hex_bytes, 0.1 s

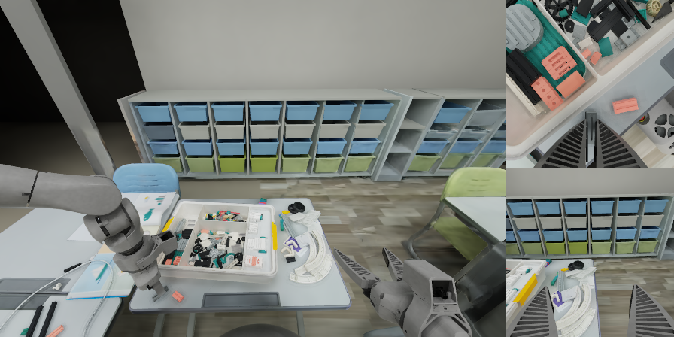R 282 453 288, -1 38 92, 100 0 1, 119. L -296 645 283, 1 100 1, 73 0 -69, 10. Base. Camera 667, 0 55 84, 100 0 0

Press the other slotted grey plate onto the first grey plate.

80080080080080080001C7FE7FC8028077FF802F31800800800
